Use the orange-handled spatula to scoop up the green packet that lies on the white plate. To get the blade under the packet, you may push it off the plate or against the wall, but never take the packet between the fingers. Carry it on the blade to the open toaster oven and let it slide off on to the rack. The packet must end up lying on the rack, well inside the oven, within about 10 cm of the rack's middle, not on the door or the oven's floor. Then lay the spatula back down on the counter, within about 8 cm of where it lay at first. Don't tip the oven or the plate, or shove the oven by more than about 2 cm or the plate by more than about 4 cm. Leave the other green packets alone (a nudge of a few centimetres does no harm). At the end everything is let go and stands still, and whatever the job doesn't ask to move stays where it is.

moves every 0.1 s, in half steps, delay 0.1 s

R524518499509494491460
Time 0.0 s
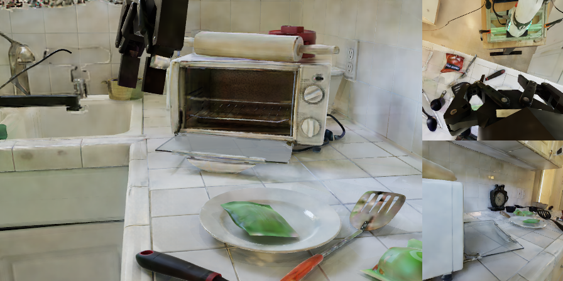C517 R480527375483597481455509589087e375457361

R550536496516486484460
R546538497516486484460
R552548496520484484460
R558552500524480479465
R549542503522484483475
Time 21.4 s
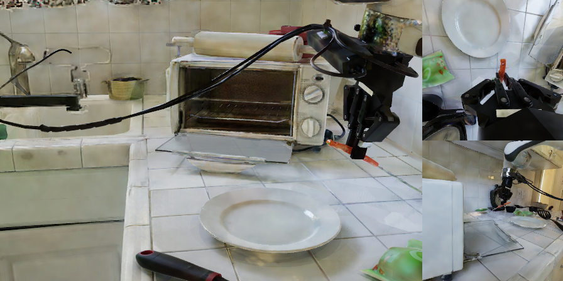C517 R559559425488597519484479596017e449485390

R532490500502508500490
R530492499502508500490
R526492497502508500490
R520492496502508500490
R516492496502508502490
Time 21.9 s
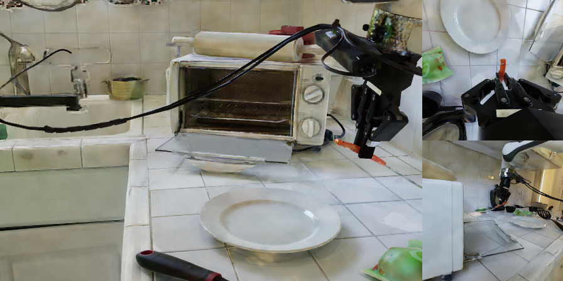C517 R562559426488598518484480597017e452488391

R511490495502508502490
R509490495502508500490
R509492495502508500490
R507492493502506500490
R508494495
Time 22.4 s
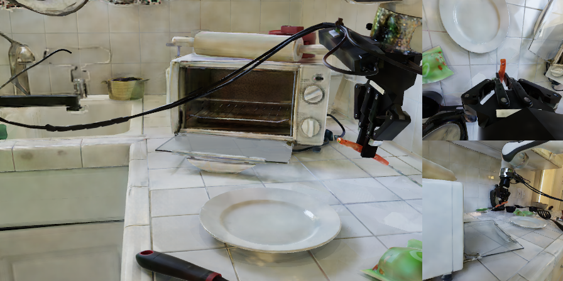C517 R563559426488597519486479597017e453490390

R504496498
hold
hold
hold
hold
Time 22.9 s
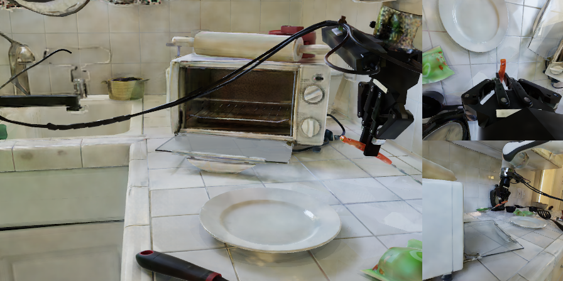C517 R564558425488597520487478597017e453490389

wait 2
R485506496499498494490
R471510493501500490490
R455514491500498484490
R436514487502498482490
R415512481502496478490
R401510475501496476490
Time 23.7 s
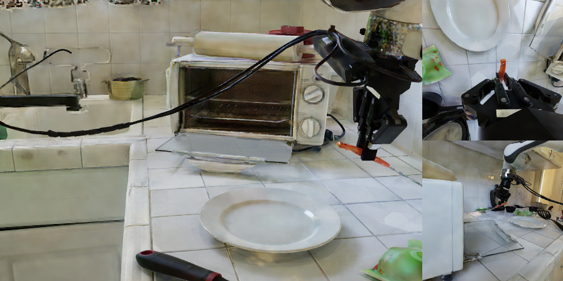C517 R563560426495597522487478597017e448483389

R388508470501494476490
R380508467502494478490
R371504464500492482490
R367500462500490484490
R365492463500488486490
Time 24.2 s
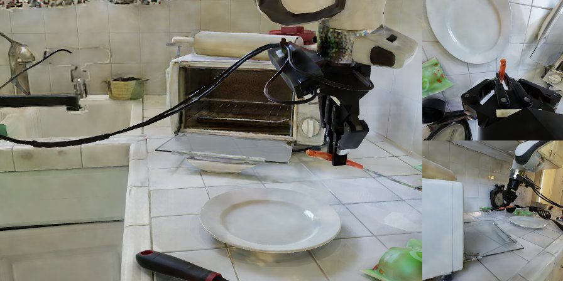C517 R550562424505597523484478596017e432469386

R365486465501488488490
R388486470499488490490
R390484472499488492490
R390484472499486492490
R411490476499488492490
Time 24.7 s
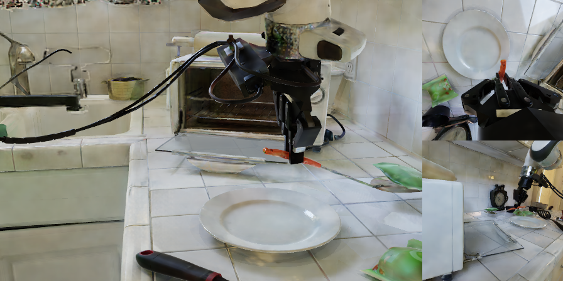C517 R532559421507597524479478595017e416460379

R405488478501486492490
R399484479501482490490
R418490483501484492490
R412486486501482492490
R408484488501478492490
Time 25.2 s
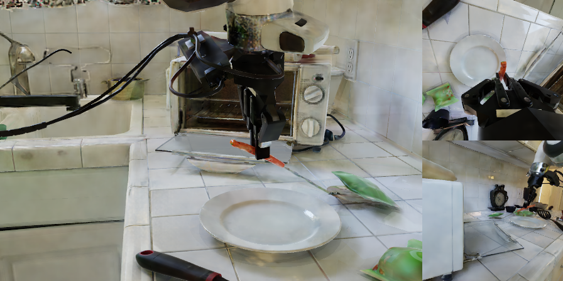C517 R519556418506597525473478594017e404457373

R401482493499474492490
R395478496499470494490
R393474500499466494490
R396474501502464496490
R402476503502464496490
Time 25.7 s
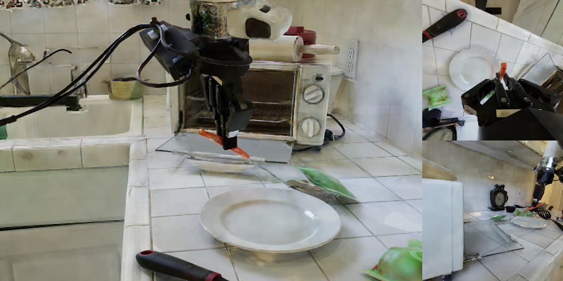C517 R506552419504597525460478589017e393455368

R406480504500464496490
R413484510500462496490
R417486515500462496490
R424488519500462496490
R428492522500462496490
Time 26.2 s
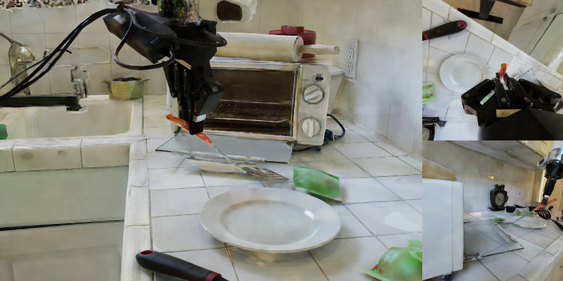C517 R493547422499597526443478579017e384456363

R432496526500462498490
R431498532500460498490
R430498542500456500490
R429498548500454500490
R431496552502454502490
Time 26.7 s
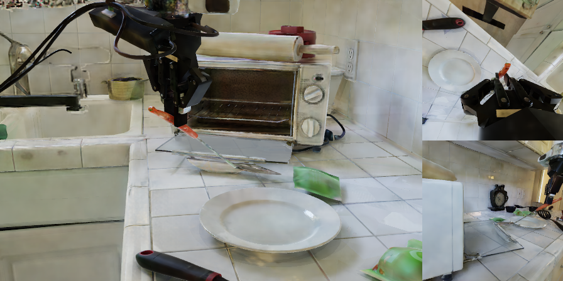C517 R486546427496597524430480569020e382456361

R437494551502458502480
R443494549502460502478
R449494544502464502477
R452496540502466504476
R454498537502468504476
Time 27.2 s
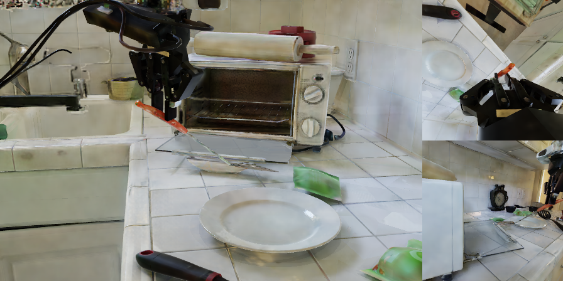C517 R481545433493597523421481558024e383456361

R456500535502470504490
R458500537502470504490
R458500537502472504490
R461500532503474506490
R463502526503478506490
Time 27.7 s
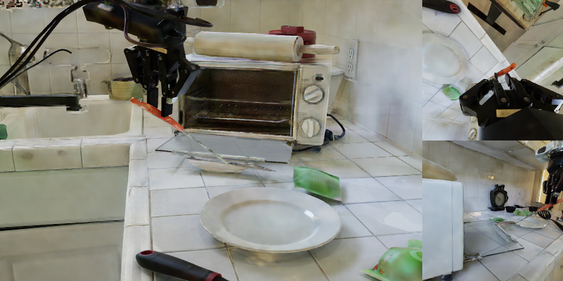C517 R479544436491597521417481552023e383456362

R472502521504484504480
R485504512504490502491
R489506505504492502500
R500500500500500500500
R500500500
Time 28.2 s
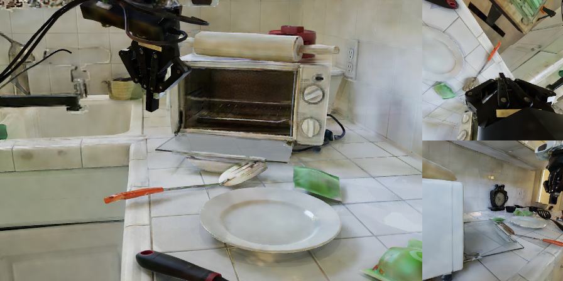C517 R476544439489597521414480546000e384456362

hold
hold
R493512493501512492528
R485526488504524485528
R478536482506534477525
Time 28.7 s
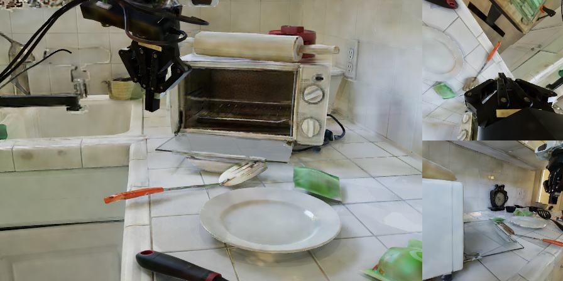C517 R476544439490597521414481548008e383456361

R469544473507540471515
R462544466507542469505
R461544460506542467500
R463544456506544465500
R465544454506544465500
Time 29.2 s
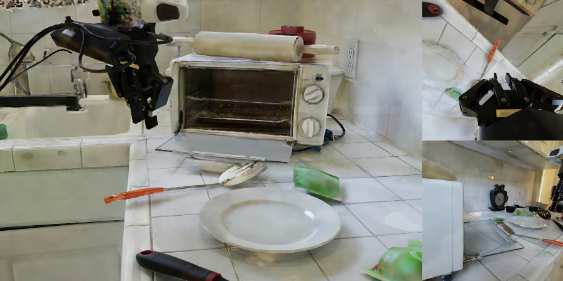C517 R472551439507596526425488565028e372458356

R475532458505532473500
R477530460503530473500
R484526464503528475500
R486526465503528475500
R491520469502520480500
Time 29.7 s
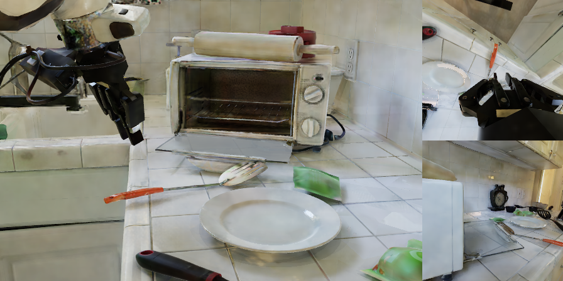C517 R467557435524594526438494578028e359463353

R493518471500518480500
R495514472500518482500
R495516472500518482500
R495516472500518482500
R495518470502518480500
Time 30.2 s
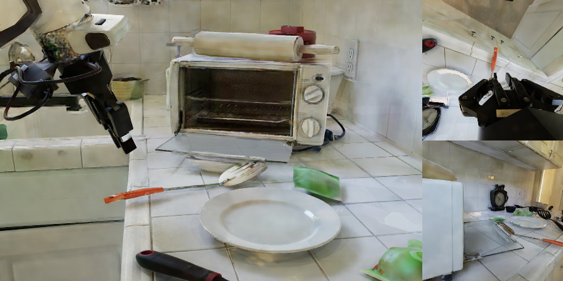C517 R465560434532591524446497584028e353466352

R497514472500516482500
R501510474500512486500
R504504477501508488500
R506502481501504490500
R506502483499504490500
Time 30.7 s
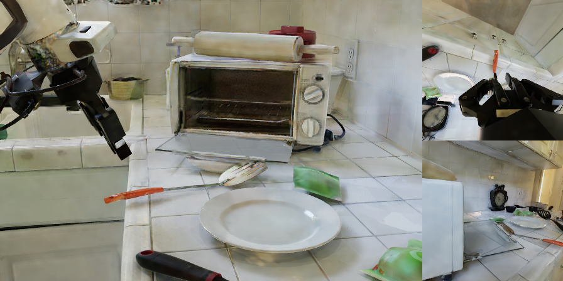C517 R464561432538590523451498587028e348469352

R506502483499504492500
R504502483499504492500
R503502488
R499502492
R497506494
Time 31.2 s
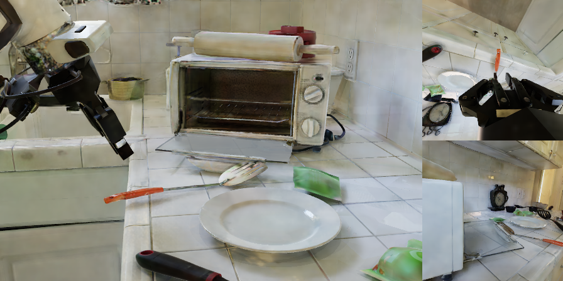C517 R465561431542588523453500588028e346470352

R495510494
R495514494
R496514496
R498512496
R498510498
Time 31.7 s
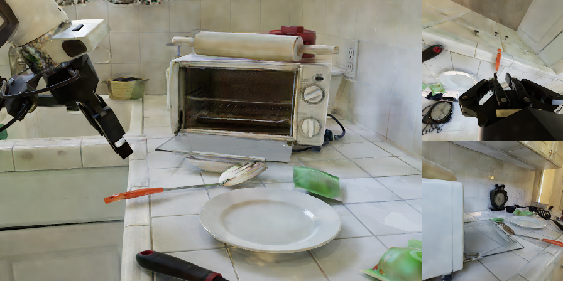C517 R465560430543588522453500588028e345471352

R498508498
R498506500
hold
hold
hold
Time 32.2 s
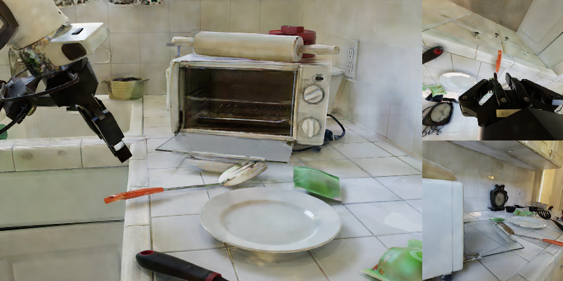C517 R465562430542588522453501588028e345470352

R500498504
R502496504
R502494504
R502494504
R502492504
R502492504
R519514512500502502500
R534536520500504504500
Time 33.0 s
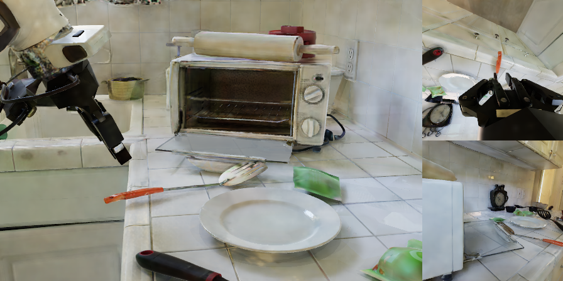C517 R465563430541588521453501588028e347469353

R543556525498504504500
R543566529499504506500
R535552528499504506500
R529542529
R523532528
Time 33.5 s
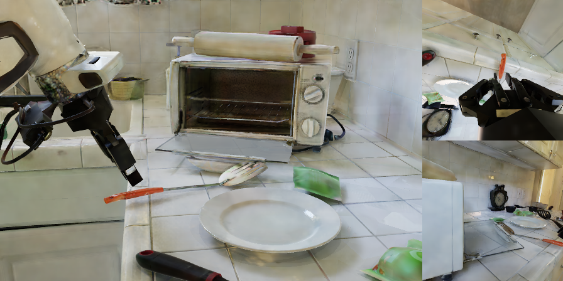C517 R469573430540590519455501589028e358462362

R519526524
R517520522
R514510521
R514506519
R514504517
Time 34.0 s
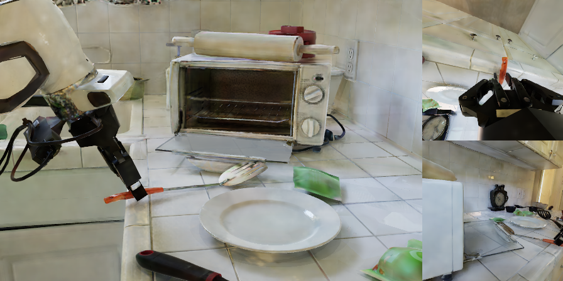C517 R470580432539590519456500590028e367458368

R514502517
R512504517
R512506515
R512504515
R512500515
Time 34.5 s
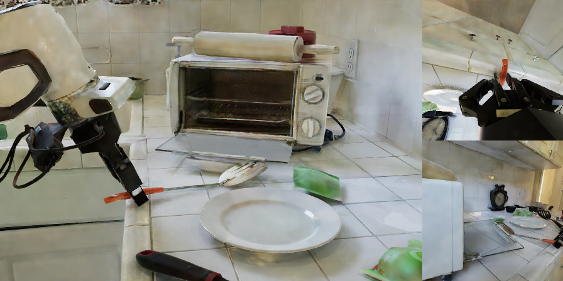C517 R470582432539590519456500590028e370457370

R509498513
R507498511
R507498511
R505498511
R505498511
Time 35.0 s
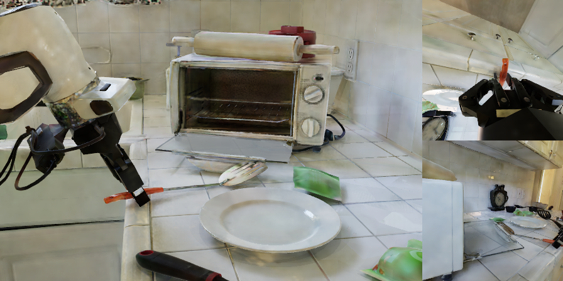C517 R471582432540590519456500590028e371457371

R505498509
R505498506
hold
hold
hold
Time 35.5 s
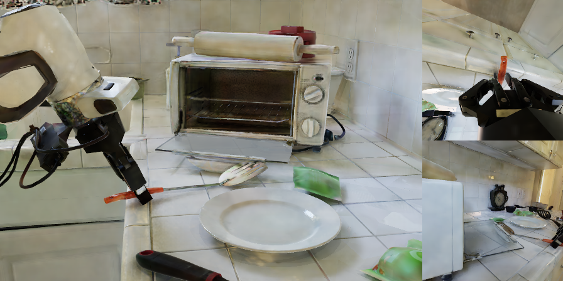C517 R472582434540590520456500590028e373457372

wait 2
R498502498
R498506498
R498506498
R498506498
R498506498500500500472
R498506498500500500472
R498508498500500500475
R498508496500500500484
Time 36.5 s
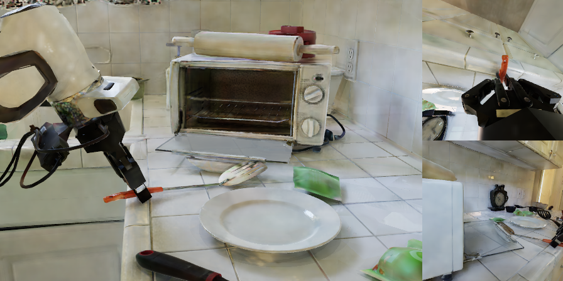C517 R472582434540590520456500590016e373457372

R498508496500500500484
R498508496500500500484
R498508496
R498508496
R498508496
R498508496
R498508496
R498508496
R498508496
R498508496
R498508496
R498508496
R498508496
R498508496
R498508496
R498508496
R498508496
R498508496
R498508496
R500504478
R500502460
R501492452501502506490
R498482448499504508490
R493458471500510520490
R490436499501516528490
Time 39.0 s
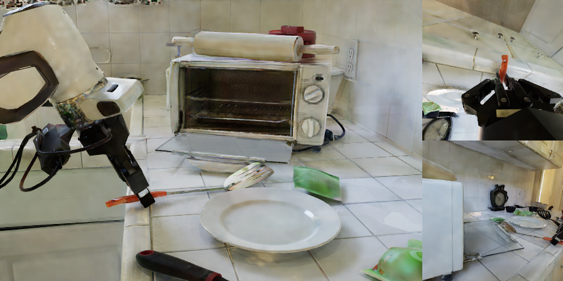C517 R474582429538591518459499591016e372457370

R497414527504522534490
R503400544506526538490
R510402553506530538490
R516410557504532538490
R521422564504534538490
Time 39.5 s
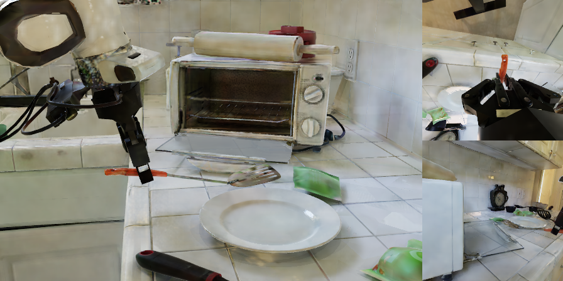C517 R474570431521597512474494596016e369458368

R524432572502534538490
R531438577502534538490
R535440579500534540490
R527454563501524530490
R517468546502514520490
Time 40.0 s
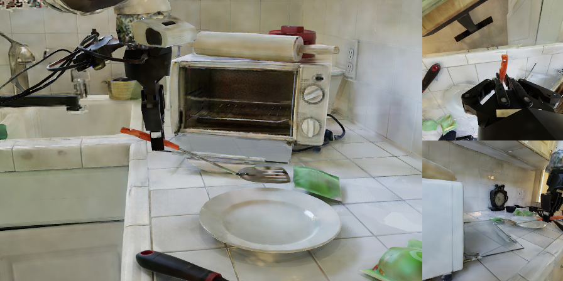C517 R479560440504600508498492600016e379456373

R505480530503506512490
R492484519503502508490
R488480515
R487478513
R489478513
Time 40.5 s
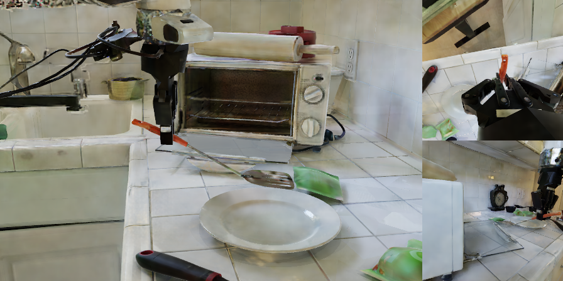C517 R482559443498600508503492600016e386455376

R491484509
R492490505
R494496501
R494500499
R496502498
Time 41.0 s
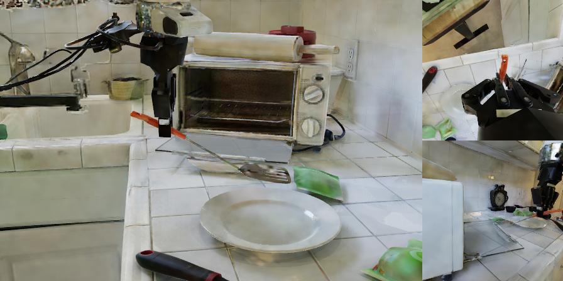C517 R481556445497600509503491600016e386455376

R498502498
R498504498
R498504498
R498504498
R498504498
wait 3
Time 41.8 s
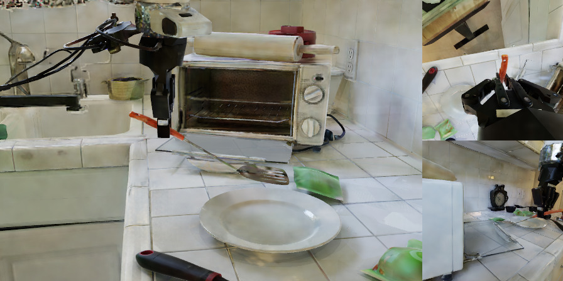C517 R480557445497600509503491600016e386455376

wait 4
R508510503496500500490
R515522504490498503490
R527528505487498506490
R539532506485498506490
R561526505487498506490
R577518504489498505490
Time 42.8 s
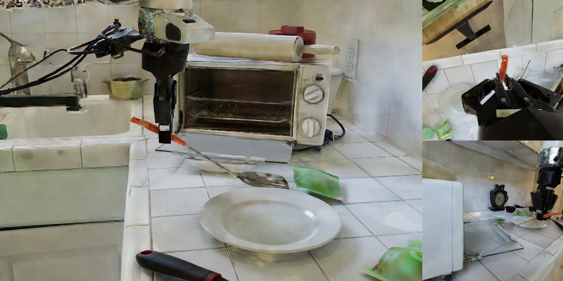C517 R481560444495600506501494600016e389455377

R590512496490496503490
R599508489492494503490
R605506482492490503490
R608504478492486503490
R610504476492484505490
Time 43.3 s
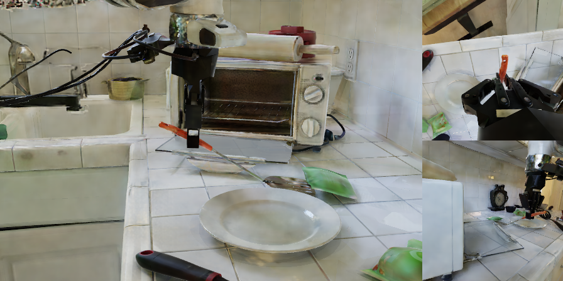C517 R495561444496600504497495600016e401456380

R610504476492484505490
R610506480492486505490
R611506486492488505490
R612508494492490505490
R613508502494494505490
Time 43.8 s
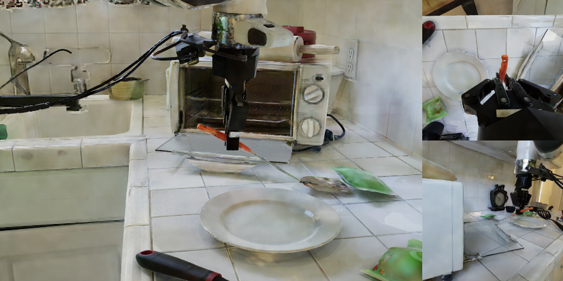C517 R511561441495600504489496599016e414460382

R613508506494496505490
R615510505494496505490
R615510505492496505490
R617512503492498503490
R617512505492498503490
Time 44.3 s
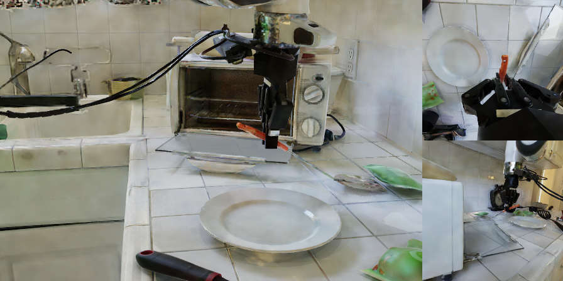C517 R528561443495600504486496599016e428466385

R617512505492498503490
R611512504494498505490
R607514504494500505490
R597514503492500503490
R591516502492500503490
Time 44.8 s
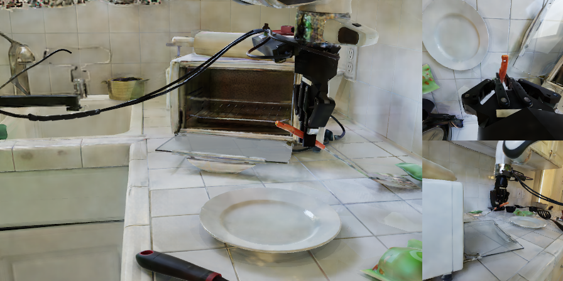C517 R545561445494600504485495599016e441476388

R581516501492500503490
R572516500492502503490
R564516495492502503490
R549516491492502501490
R543516489492502501490
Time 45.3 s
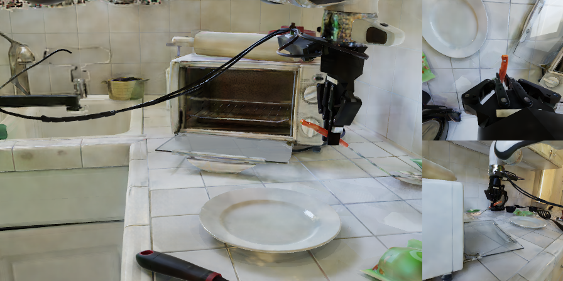C517 R555561447494600504484495599016e450487392

R539516486492502501490
R536516484492502501490
R536516484492502501490
R536518484492502501490
R534518482492502501490
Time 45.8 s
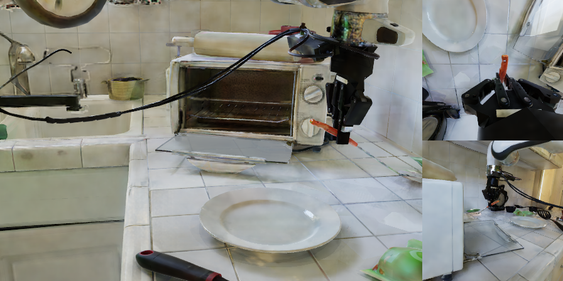C517 R559561448494600504484495599016e454493394

R530518483492502501490
R524518479492502501490e526554513
R518518478492502501490
R513518476490502503490
R511516477490502503490e515534506
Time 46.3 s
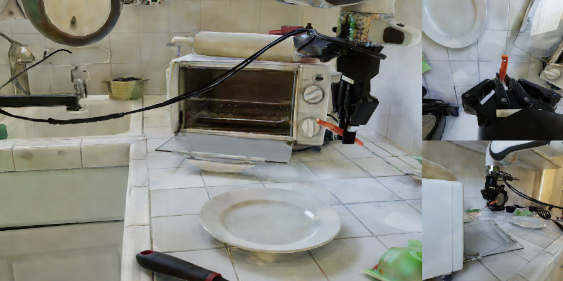C517 R562561449494600504484495599016e457498396

R511518477490502503490
R514516482494504501490
R511512487
R507504493
R502496496
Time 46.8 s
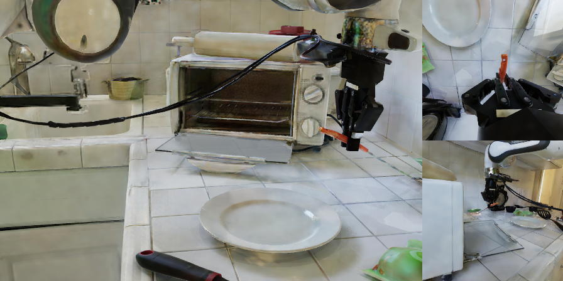C517 R564564446493600501484498599016e459502397

R498492498
R498492500
R498494500
R498494500
R498496500
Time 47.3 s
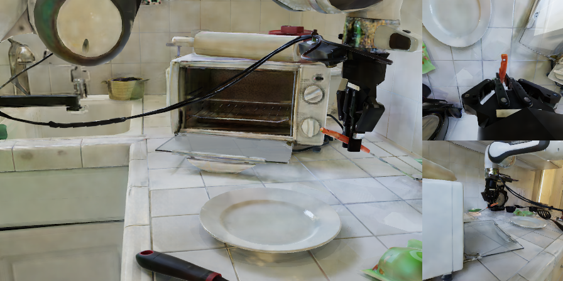C517 R564564446493600500485499599016e459503397

R498496500
R498496500
R498496500
R496496500
hold
hold
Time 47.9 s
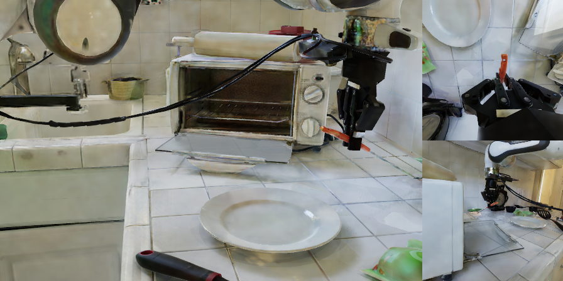C517 R564563446494600500485499599016e459503397

R496502500
R496504500
hold
hold
hold
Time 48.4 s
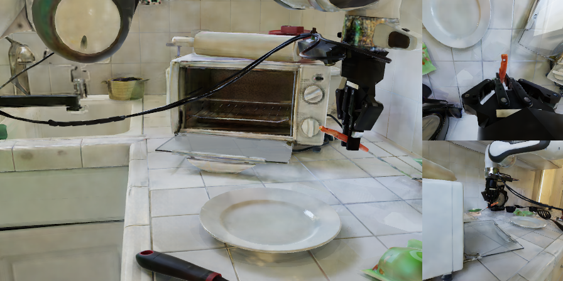C517 R563563446493600500485499599016e459502397

hold
hold
hold
hold
hold
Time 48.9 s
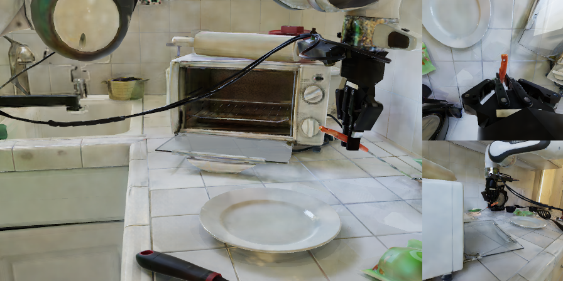C517 R563563446493600501485498599016e458500396

hold
R488502497501500494490
R473506495501500488490
R451508491502500484490
R430506484500500484490
R411510474498498486490
R398530467495498492490
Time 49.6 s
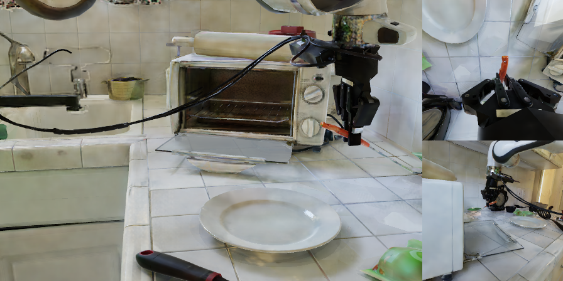C517 R564561448506600505485496599016e452489393

R402544467495498494490
R428538472
R451518477497500492490
R466502482499502492490
R474496485499502492490
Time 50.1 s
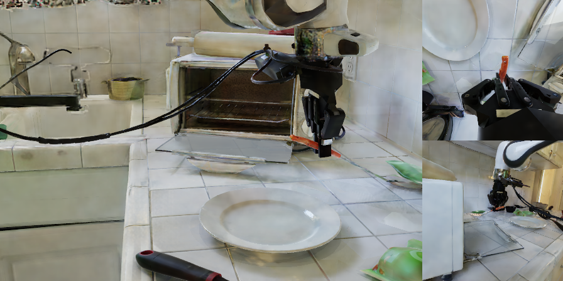C517 R551566445509599504484498599016e440475388

R478496486499502492490
R483496488499500490490
R485496490499500490490
R489494491501500492490
R495492494499500494490
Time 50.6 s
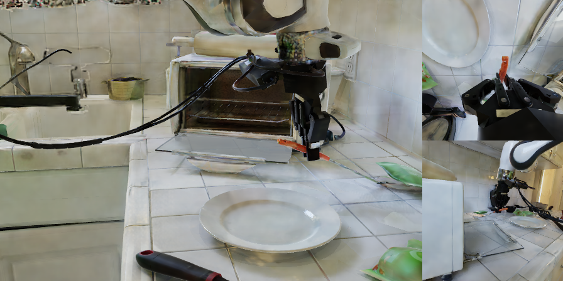C517 R545567444513599504484498599016e434470387

R504490496
R508488497
R512490499
R514490498
R512492499
